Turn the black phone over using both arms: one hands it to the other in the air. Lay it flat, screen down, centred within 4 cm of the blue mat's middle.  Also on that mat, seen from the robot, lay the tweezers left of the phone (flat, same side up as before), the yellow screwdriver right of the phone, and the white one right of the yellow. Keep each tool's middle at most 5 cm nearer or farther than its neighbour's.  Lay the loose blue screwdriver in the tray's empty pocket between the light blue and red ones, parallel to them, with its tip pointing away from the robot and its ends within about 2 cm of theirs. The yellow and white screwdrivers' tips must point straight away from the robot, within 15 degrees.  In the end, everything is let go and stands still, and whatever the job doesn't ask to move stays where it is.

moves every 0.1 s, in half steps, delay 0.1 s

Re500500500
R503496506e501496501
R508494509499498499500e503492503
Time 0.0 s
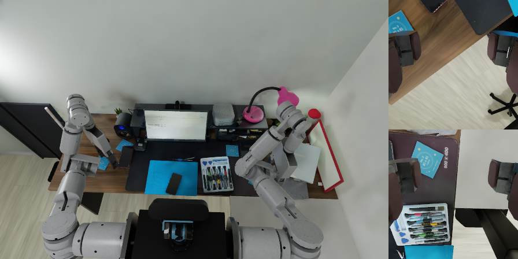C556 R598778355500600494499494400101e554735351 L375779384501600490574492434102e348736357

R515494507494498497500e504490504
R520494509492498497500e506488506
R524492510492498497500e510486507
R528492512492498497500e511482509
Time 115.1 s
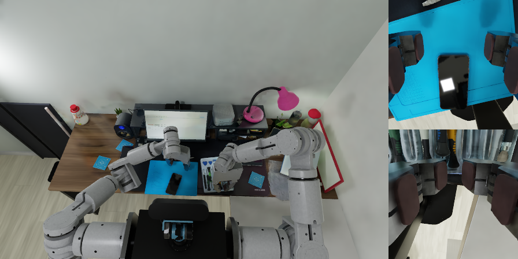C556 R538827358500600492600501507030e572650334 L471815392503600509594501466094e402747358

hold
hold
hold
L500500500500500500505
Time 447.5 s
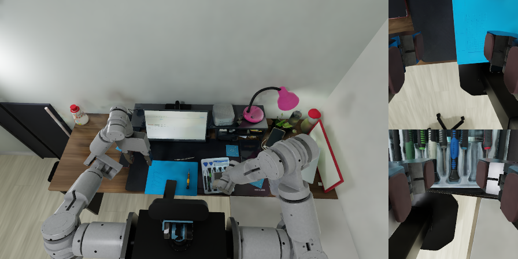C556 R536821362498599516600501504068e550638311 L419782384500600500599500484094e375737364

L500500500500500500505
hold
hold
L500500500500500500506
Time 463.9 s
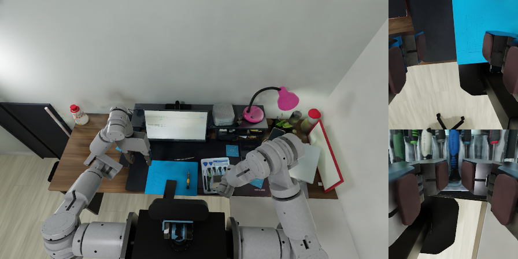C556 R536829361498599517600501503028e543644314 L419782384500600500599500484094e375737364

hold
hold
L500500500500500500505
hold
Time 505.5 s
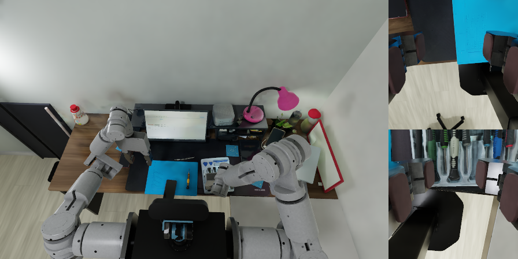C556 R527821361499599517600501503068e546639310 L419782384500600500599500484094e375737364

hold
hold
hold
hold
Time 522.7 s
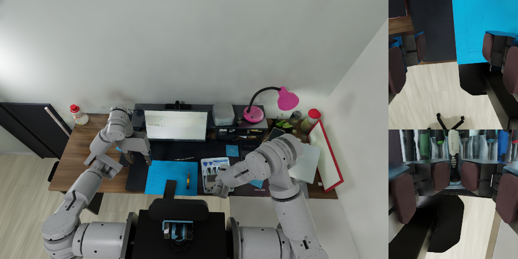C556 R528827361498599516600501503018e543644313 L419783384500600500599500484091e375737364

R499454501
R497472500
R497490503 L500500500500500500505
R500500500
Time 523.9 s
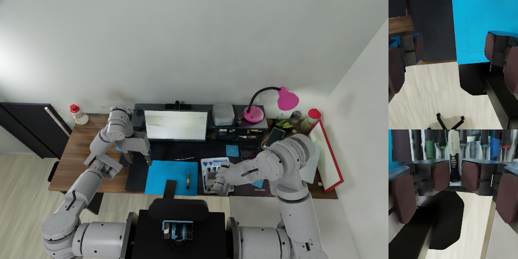C556 R528820361498599516600502503018e549638311 L419783384500600500599500484097e375737364

hold
L500500500500500500505
hold
hold
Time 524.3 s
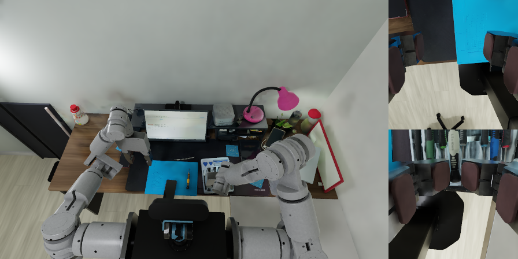C556 R528820361498599516600502503018e549638311 L419782384500600500599500484093e375737364

L500500500500500500507
hold
hold
L500500500500500500506
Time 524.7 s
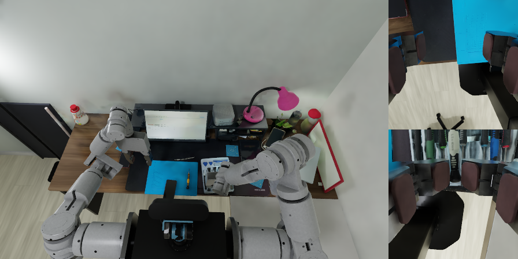C556 R528820361498599516600502503018e549638311 L419782384500600500599500484095e375737364

hold
hold
L500500500500500500506
hold
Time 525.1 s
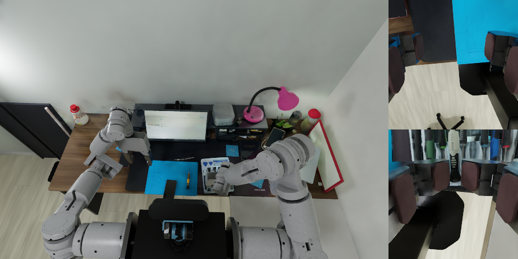C556 R528820361498599516600502503018e549638311 L419782384500600500599500484095e375737364

hold
hold
hold
hold
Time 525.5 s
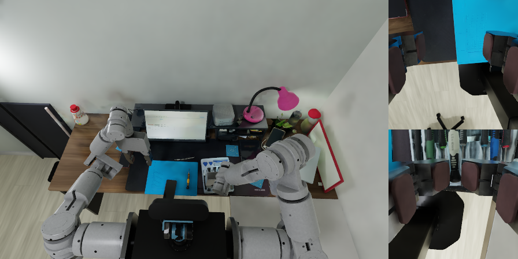C556 R528820361498599516600502503018e549638311 L419782384500600500599500484095e375737364

hold
hold
hold
hold
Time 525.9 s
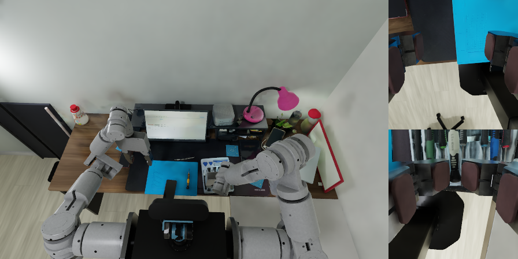C556 R528820361498599516600502503018e549638311 L419782384500600500599500484097e375737364

hold
L500500500500500500505
hold
hold
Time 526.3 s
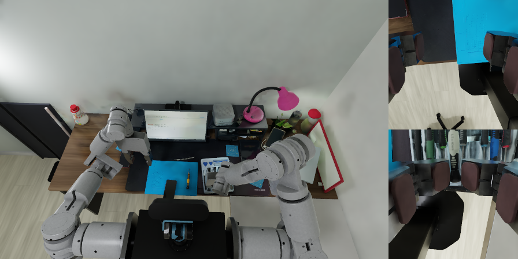C556 R528820361498599516600502503018e549638311 L419782384500600500599500484093e375737364

L501500499500500500507
hold
hold
L500500500500500500506
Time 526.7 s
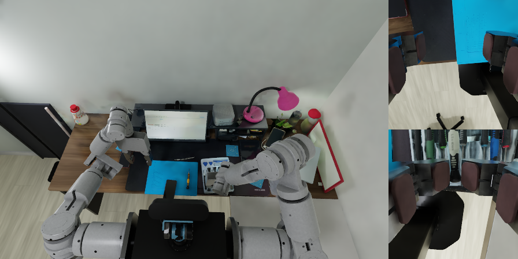C556 R528820361498599516600502503018e549638311 L419782384500600500599500484095e375737364

hold
hold
L500500500500500500505
hold
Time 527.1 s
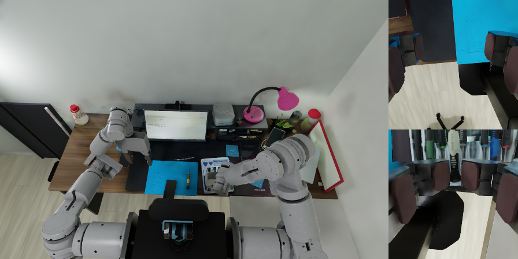C556 R528820361498599516600502503018e549638311 L419782384500600500599500484095e375737364

hold
hold
hold
hold
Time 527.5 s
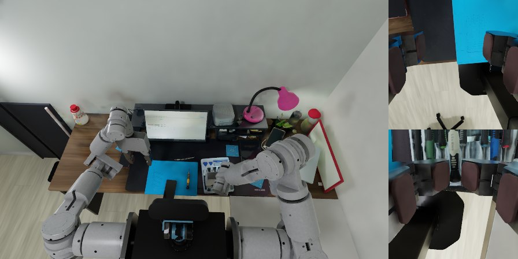C556 R528820361498599516600502503018e549638311 L419782384500600500599500484095e375737364

hold
hold
L500500500500500500505
hold
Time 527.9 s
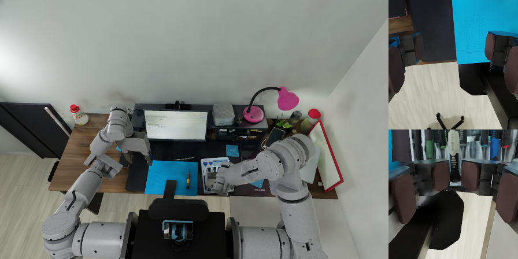C556 R528820361498599516600502503018e549638311 L419782384500600500599500484097e375737364

hold
L500500500500500500506
hold
hold
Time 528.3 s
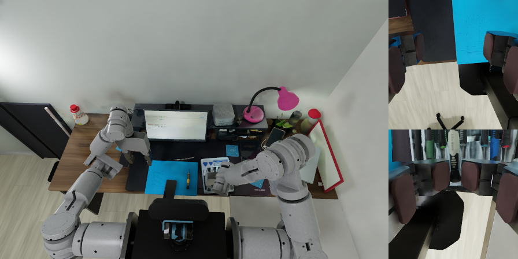C556 R528820361498599516600502503018e549638311 L419782384500600500599500484093e375737364

L500500500500500500507
hold
hold
L500500500500500500505
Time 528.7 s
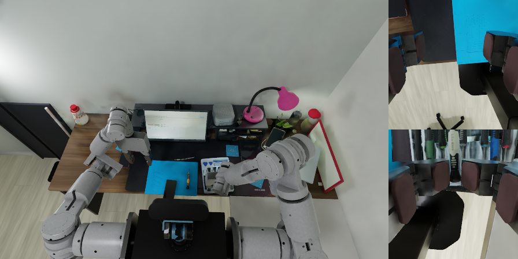C556 R528820361498599516600502503018e549638311 L419782384500600500599500484095e375737364

hold
hold
hold
hold
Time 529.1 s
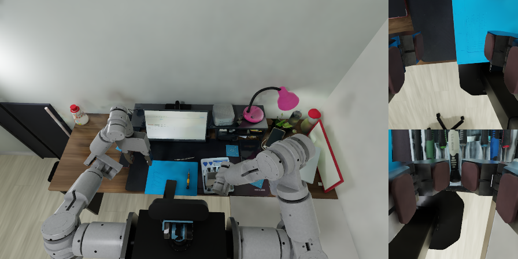C556 R528820361498599516600502503018e549638311 L419782384500600500599500484094e375737364

hold
hold
hold
hold
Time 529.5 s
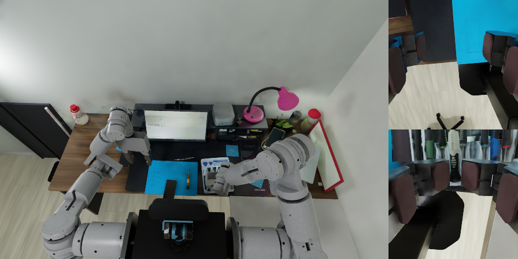C556 R528820361498599516600502503018e549638311 L419782384500600500599500484094e375737364

hold
hold
L500500500500500500505
hold
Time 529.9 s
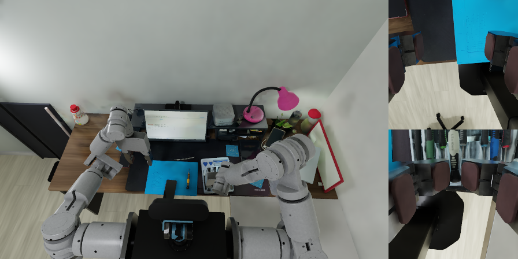C556 R528820361498599516600502503018e549638311 L419782384500600500599500484096e375737364

hold
L500500500500500500507
hold
hold
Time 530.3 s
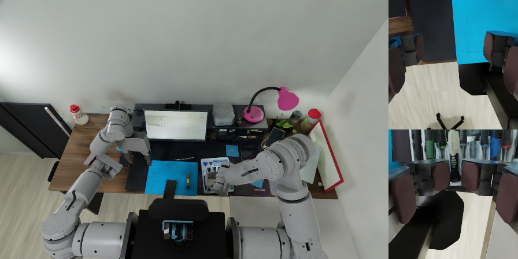C556 R528820361498599516600502503018e549638311 L419782384500600500599500484093e375737364

L500500500500502500506
hold
hold
L500500500500500500506
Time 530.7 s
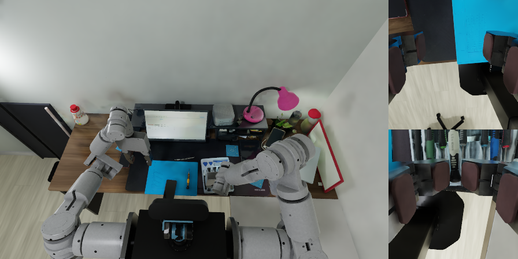C556 R528820361498599516600502503018e549638311 L419782384500600500599500484095e375737364

hold
hold
hold
hold
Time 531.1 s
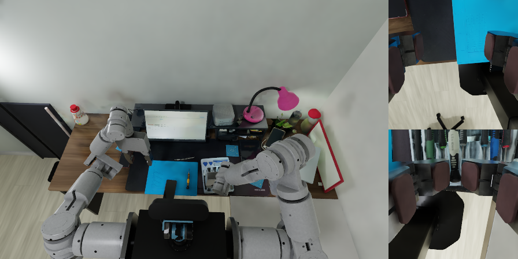C556 R528820361498599516600502503018e549638311 L419782384500600500599500484095e375737364

hold
hold
hold
hold
